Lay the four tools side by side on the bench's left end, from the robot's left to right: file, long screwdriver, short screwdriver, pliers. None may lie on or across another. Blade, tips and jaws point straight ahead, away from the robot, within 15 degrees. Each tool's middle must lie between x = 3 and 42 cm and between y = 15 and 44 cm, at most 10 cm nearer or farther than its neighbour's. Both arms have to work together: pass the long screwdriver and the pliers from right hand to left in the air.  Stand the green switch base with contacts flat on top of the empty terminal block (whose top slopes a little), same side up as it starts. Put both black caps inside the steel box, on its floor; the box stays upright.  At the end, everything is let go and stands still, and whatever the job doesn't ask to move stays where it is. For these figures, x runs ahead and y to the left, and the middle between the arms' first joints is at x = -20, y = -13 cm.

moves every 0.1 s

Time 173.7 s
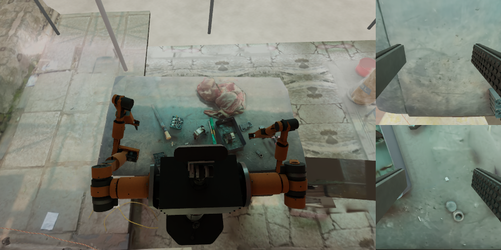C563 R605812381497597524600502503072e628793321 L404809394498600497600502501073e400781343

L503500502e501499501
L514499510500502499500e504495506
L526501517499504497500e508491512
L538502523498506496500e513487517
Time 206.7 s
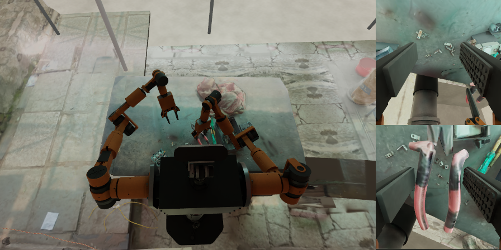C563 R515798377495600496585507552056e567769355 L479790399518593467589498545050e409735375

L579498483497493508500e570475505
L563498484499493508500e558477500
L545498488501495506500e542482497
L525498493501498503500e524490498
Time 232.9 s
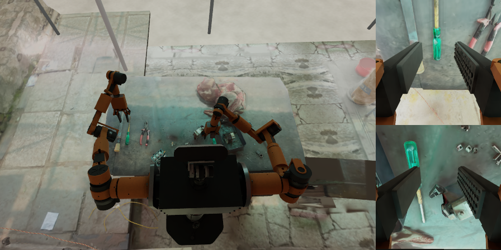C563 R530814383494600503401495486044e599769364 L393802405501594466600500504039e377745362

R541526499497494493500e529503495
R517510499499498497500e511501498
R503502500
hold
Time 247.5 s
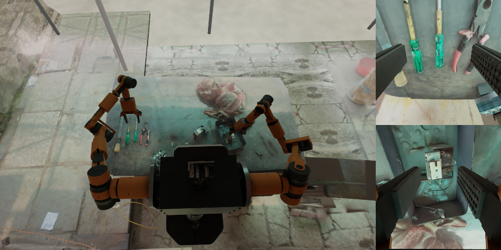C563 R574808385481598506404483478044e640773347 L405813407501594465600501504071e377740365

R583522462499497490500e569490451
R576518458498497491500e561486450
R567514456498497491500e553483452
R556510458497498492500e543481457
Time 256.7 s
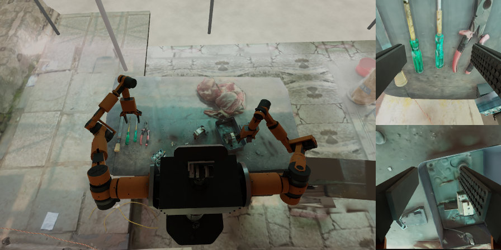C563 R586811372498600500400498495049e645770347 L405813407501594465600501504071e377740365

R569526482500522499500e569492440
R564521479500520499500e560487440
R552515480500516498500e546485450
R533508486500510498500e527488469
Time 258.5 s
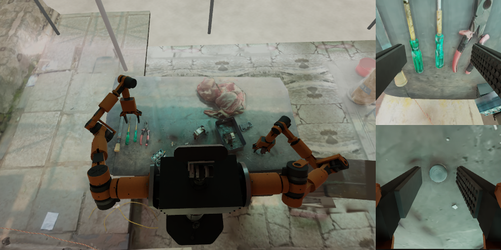C563 R612830363501600500403501523041e670767319 L405813407501594465600501504071e377740365

R500506499e496506495
R500503499500500500460
R500500500500500500460
R500500500500500500470
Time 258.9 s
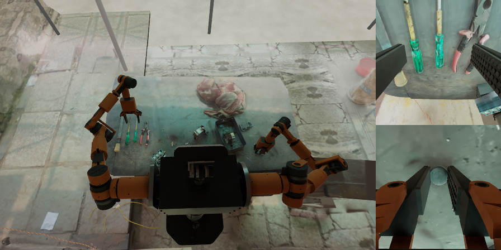C563 R612831363501600500403501523020e670769318 L405813407501594465600501504071e377740365

R500500500500500500481
R500500500500500500481
R500500500500500500481
R500490500
R500481500
R500470501
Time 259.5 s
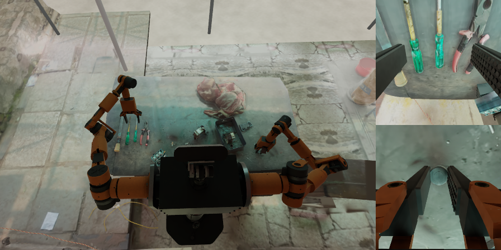C563 R612826363501600500403501523020e669768320 L405813407501594465600501504071e377740365

R500462501
R500468501
R500477501
R500489500
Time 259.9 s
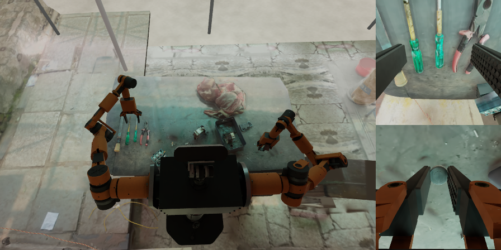C563 R612815363501600500403501524020e669765325 L405813407501594465600501504071e377740365

R499497501e497503501
R500500500
hold
hold
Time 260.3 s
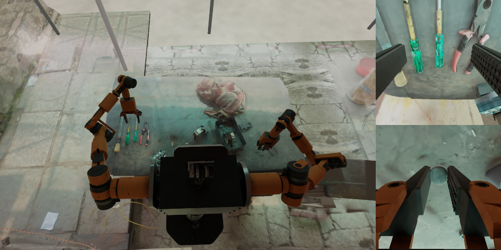C563 R611814363501600500403501523020e668766326 L405813407501594465600501504071e377740365

hold
R489500505500496501490e493502510
R463499517499485503490e477504534
R437496528499473503490e458502559
R427491532501467501490e446495570
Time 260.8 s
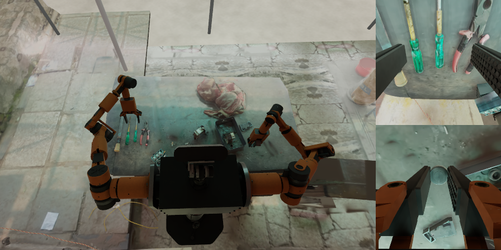C563 R597814369498600498400498502020e658767338 L405813407501594465600501504071e377740365

R434488528502469498490e446488564
R456490518501480497490e461488543
R482495507501492499490e484494517
R497499502
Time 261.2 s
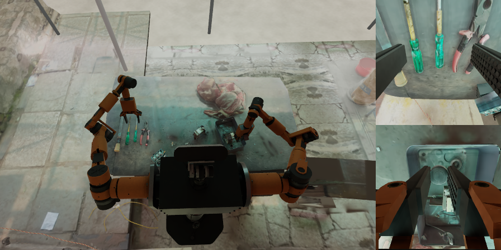C563 R578810376500600500404500471020e642763356 L405813407501594465600501504071e377740365

hold
hold
hold
R500506499
R500512500
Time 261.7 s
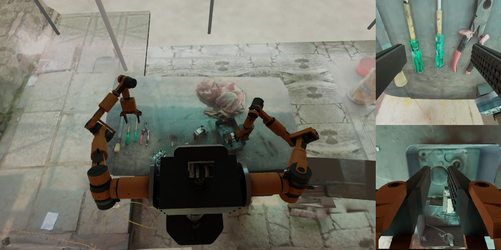C563 R578812376500600500404500471020e642764355 L405813407501594465600501504071e377740365

R501514500e494517489
R501514500e492519487
R501515498
R500515499
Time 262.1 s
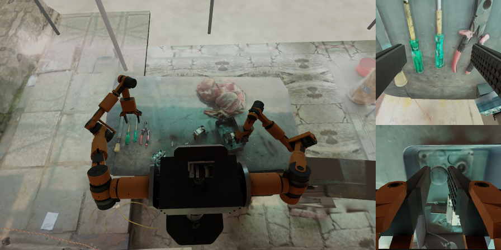C563 R579818376500600500404500471020e642770351 L405813407501594465600501504071e377740365

R500514500
R500514500e496512490
R501514500e495514489
R501515499
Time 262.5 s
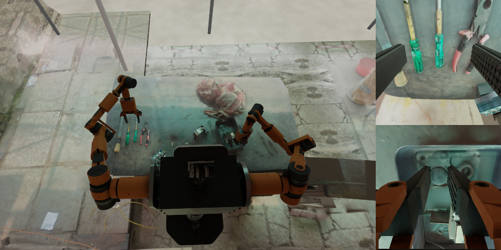C563 R579824376500600500404501471020e641773347 L405813407501594465600501504071e377740365

R500515499
R500514499
R501510500
R501507500
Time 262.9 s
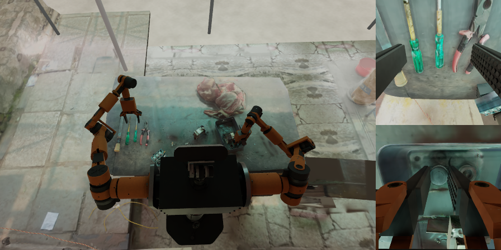C563 R578828376500600500404500471020e641775345 L405813407501594465600501504071e377740365

R500505500
R500505499
R500503500500500500514e497504497
R500501500500500500513e496504498
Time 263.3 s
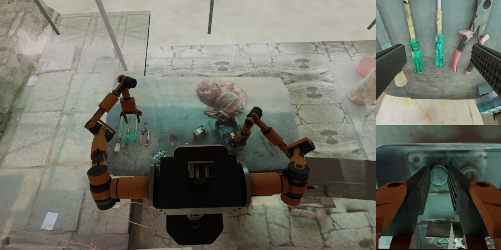C563 R579830376500600500404500471024e641776344 L405813407501594465600501504071e377740365

R500500500500500500512
R500500500500500500505
hold
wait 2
R500489500
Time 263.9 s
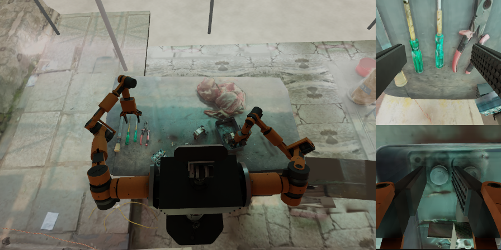C563 R579830376500600500404500471031e641777343 L405813407501594465600501504071e377740365

R500477500
R499463501
R499454500
R500451501500500500540
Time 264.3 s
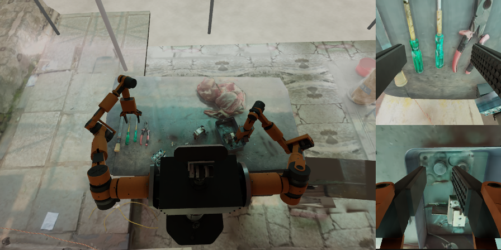C563 R579814376501600500404501472036e638772350 L405813407501594465600501504071e377740365

R500452501500500500540
R499462501500499500532e481492518
R499472501500499500513e482496512
R499486500
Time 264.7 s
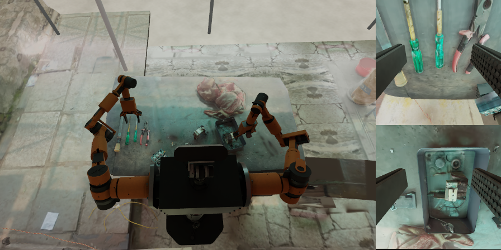C563 R579800376501600499404501471071e632768357 L405813407501594465600501504071e377740365

R499497500
hold
hold
hold
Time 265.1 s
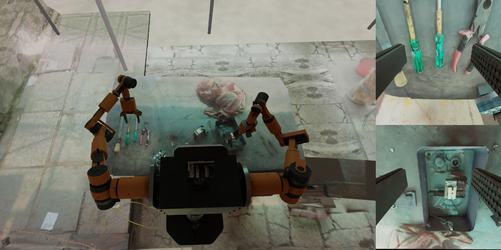C563 R579799376500600500404500471071e631768358 L405813407501594465600501504071e377740365

hold
hold
hold
hold
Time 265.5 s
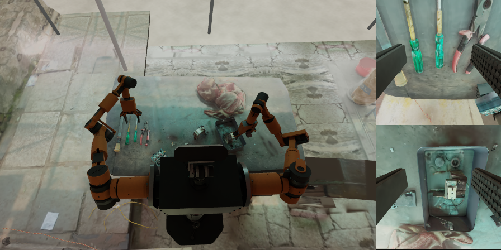C563 R579799376500600500404500471071e631768358 L405813407501594465600501504071e377740365

hold
hold
hold
hold
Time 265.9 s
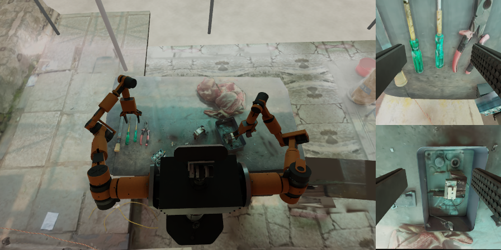C563 R579799376500600500404500471071e631768358 L405813407501594465600501504071e377740365

done
